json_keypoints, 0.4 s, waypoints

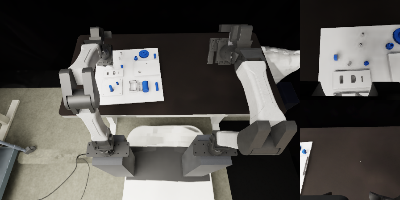R 335 -250 237, 77 1 -64, 0 -100 -1, 73. L 415 272 109, 55 2 -84, 2 -100 -1, 26. Camera -192 38 848, 47 1 -88, 0 -100 -2
{"right": {"points": [243.5, -251.2, 313.9, 335.3, -203.6, 237.3, 335.5, -296.1, 236.0]}, "left": {"points": [349.7, 270.0, 209.8, 415.6, 249.3, 109.0, 414.9, 295.5, 109.7]}}

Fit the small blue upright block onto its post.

{"right": {"points": [243.5, -251.1, 313.7, 335.2, -203.5, 237.0, 335.4, -296.1, 235.8]}, "left": {"points": [406.3, 300.0, 203.3, 467.2, 277.7, 99.7, 466.3, 323.7, 99.5]}}
